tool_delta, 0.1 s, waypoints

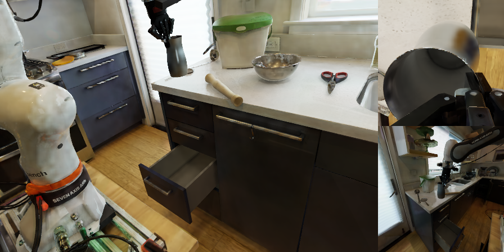R -112 176 976, 12 98 13, -64 18 -75, 5. Camera 374, -7 51 86, 99 13 0

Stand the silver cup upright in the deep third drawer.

R496494493500499501495
